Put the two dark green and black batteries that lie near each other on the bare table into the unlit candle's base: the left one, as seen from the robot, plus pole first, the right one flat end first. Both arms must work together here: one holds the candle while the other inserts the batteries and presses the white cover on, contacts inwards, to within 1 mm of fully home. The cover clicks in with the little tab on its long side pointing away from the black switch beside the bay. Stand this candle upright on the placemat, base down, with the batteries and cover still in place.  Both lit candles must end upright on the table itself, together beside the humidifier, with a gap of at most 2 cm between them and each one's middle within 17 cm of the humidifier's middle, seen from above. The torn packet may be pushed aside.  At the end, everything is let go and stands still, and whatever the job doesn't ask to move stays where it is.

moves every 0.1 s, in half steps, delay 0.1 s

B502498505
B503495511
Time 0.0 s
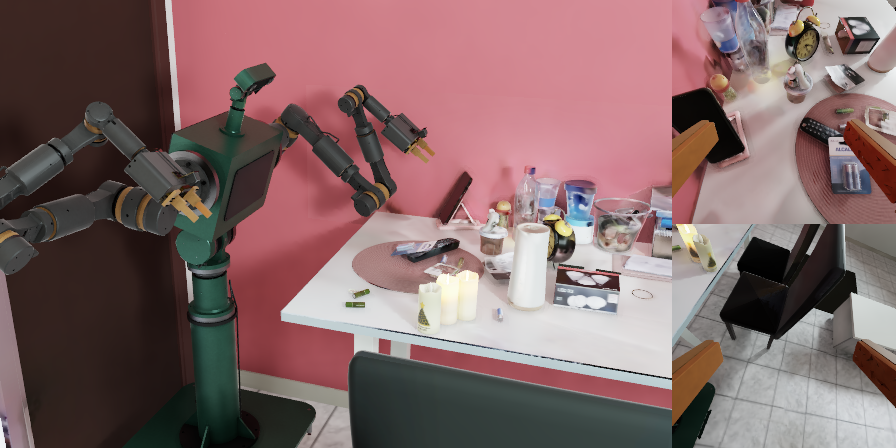C520 R433623581571565474486477404072e339615550 L570643771573562473465501406072e535674785 E500547

B505493515
B506492519
B507491520
B507491520
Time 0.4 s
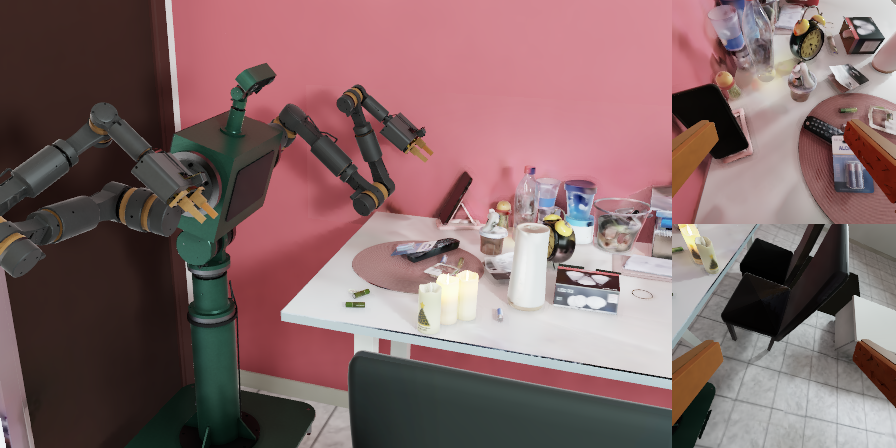C520 R437623580572565476488477403072e344616547 L569643774574562475467501405072e534674787 E500547

B507491520
B507491520
B507491520
B507490520
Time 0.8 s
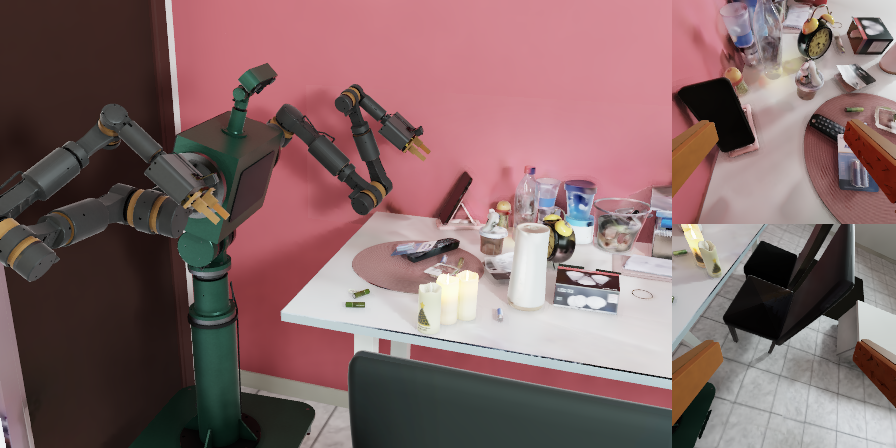C520 R444623579573565478492477403072e352616542 L568643778575562478471501404072e532674789 E500547

B507490520
B507490520
B507491520
B507491520
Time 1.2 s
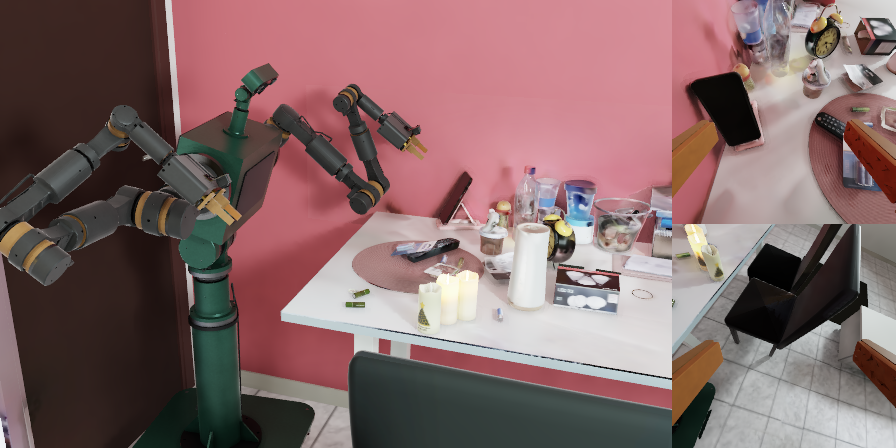C520 R450623578573565481496477403072e360616537 L567643781576562481475501403072e530674791 E500547

B507491520
B507491520
B507491520
B507491520
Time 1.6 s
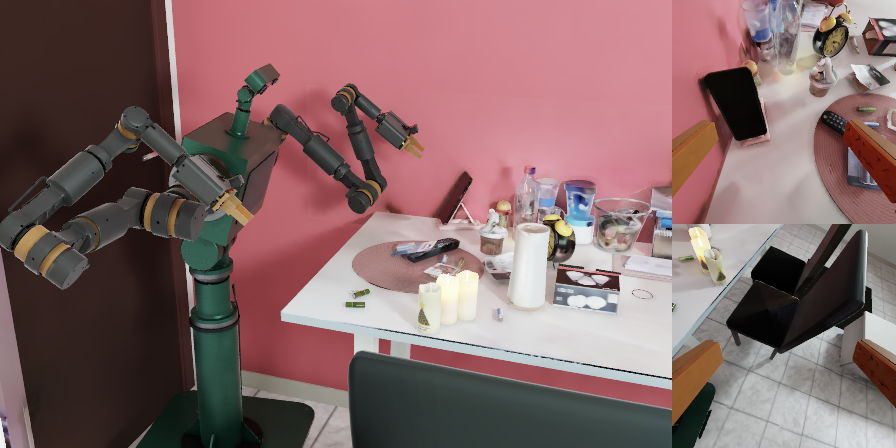C520 R457623577574565484500477403072e368616533 L565643785576562484479501402072e528674794 E500547

B507490520
B507490520
B507490520
B507491520
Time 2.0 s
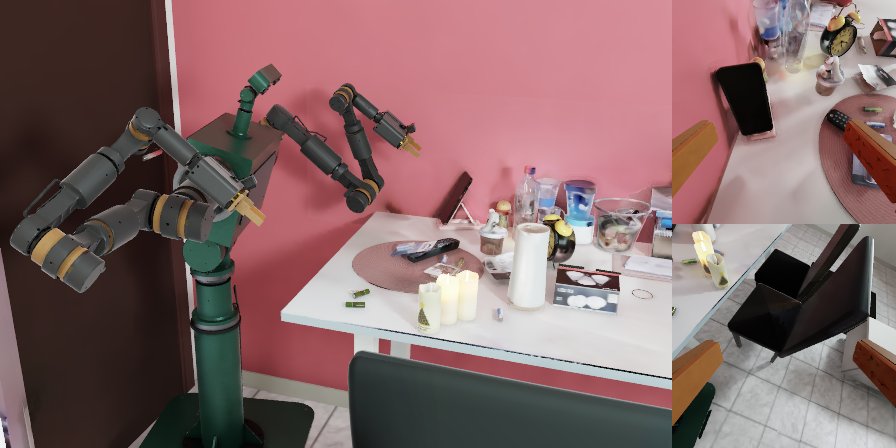C520 R463623576575565487503477403072e376616529 L564643788577562487482501402072e526674796 E500547

B507491520
B507491520
B507490520
B507490520
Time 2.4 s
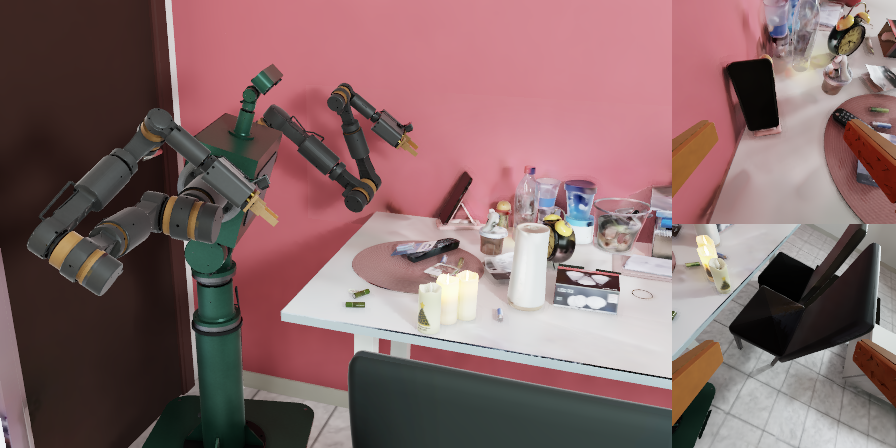C520 R470623576575565490507477403072e385616525 L562643792577562490486501401072e524674798 E500547

B507490520
B507491520
B507491520
B507491520
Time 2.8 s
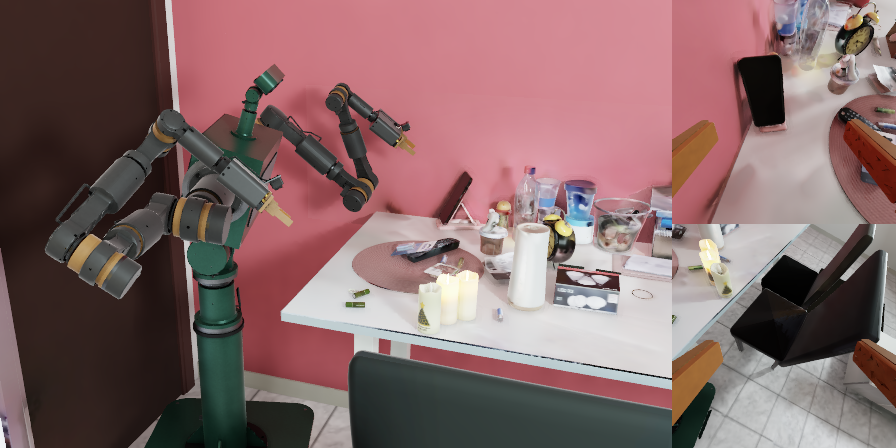C520 R477623576575565493511477403072e393616522 L560643795578562493490501400072e522674799 E500547

B507490520
B507490520
B505492514
B503495508
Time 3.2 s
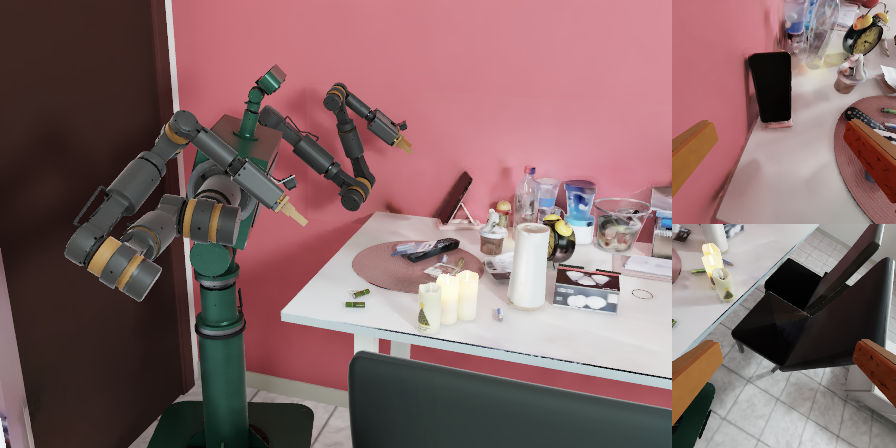C520 R483623576576565496515477404072e402616519 L558643798578562496494501400072e520674801 E500547

hold
hold
hold
hold
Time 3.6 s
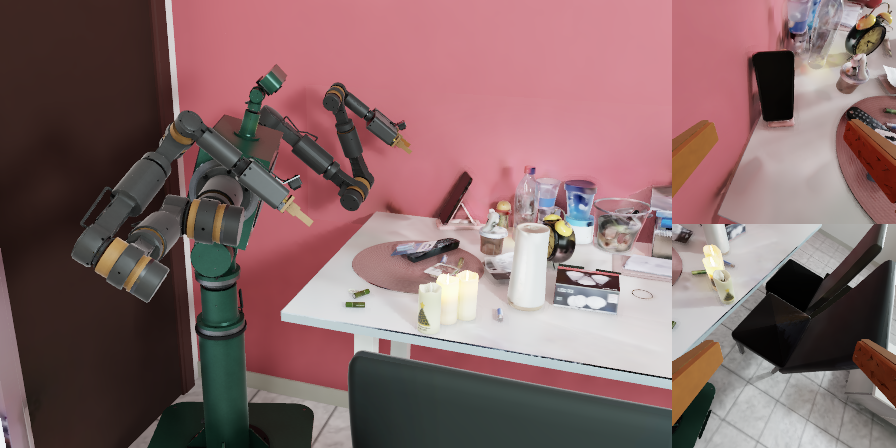C520 R485623576576565496516477404072e405615518 L558643799578562497495501400072e520674801 E500547

R506498504500500502500e504490502
R527492515502498508500e514460506
R551486528504496514500e530424513
R577486541507496520500e553394522
R606494552507496526500e581374535
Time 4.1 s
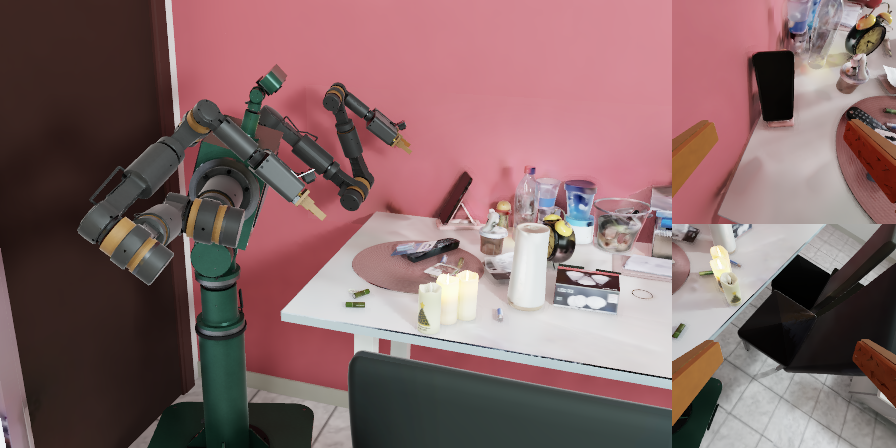C520 R493621581571571500520481404072e410603521 L558643799578562497495501400072e520674801 E500547

R630512566505496528500e612366552
R651534579505496528500e640374569
R663562588505496528500e667394586
R667588596503496524500e682420602
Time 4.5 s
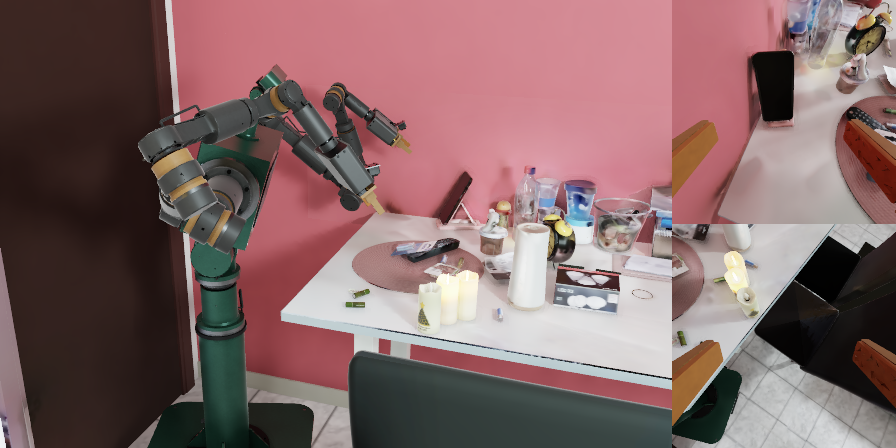C520 R523624597555583507525491404072e435577533 L558643799578562497495501400072e520674801 E500547

R660614604501494520500e686452614
R644632609501492518500e682484620
R622638610500492514500e664512618
R594632605500490510500e638530607
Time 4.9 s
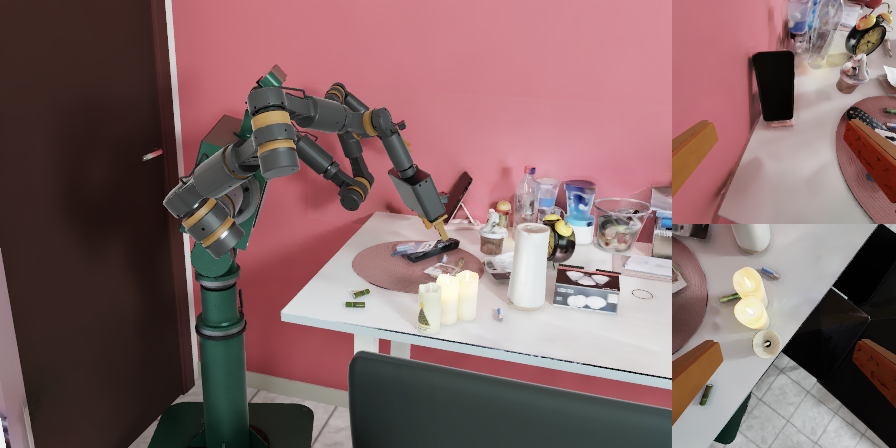C520 R557649619543589511531497405072e473568556 L558643799578562497495502400072e519674801 E500547

R567616592502490506500e607538592
R544588571502492504500e574534570
R521554543e543522543
R508520516e517508518
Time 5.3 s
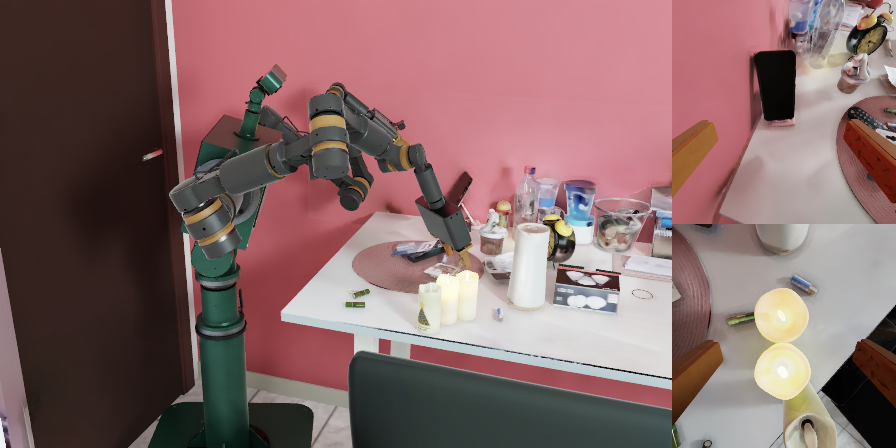C520 R571670638538591515537500407072e495574574 L557643799578562497496502400072e519674802 E500547

R500504502
hold
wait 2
R516532506e520518513
R540594515e553548536
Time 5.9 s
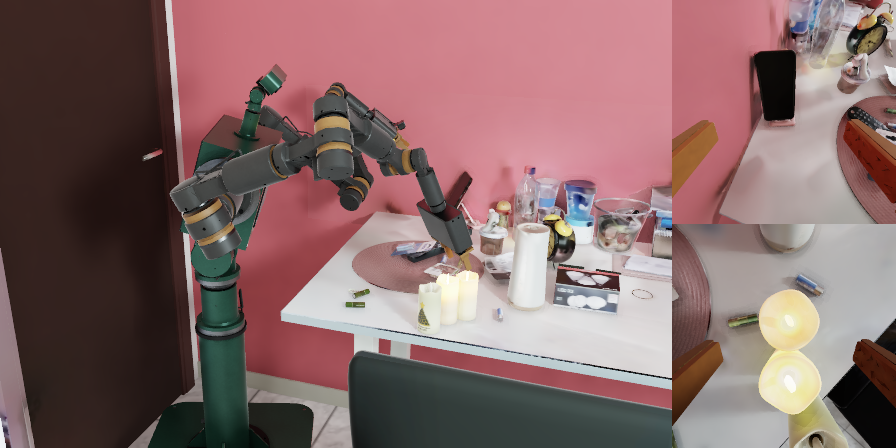C520 R572673639538591515537500407072e497576577 L557643799578562497496502400072e519674802 E500547

R539608517e555556540
R514556508e527530521
R500512502
hold
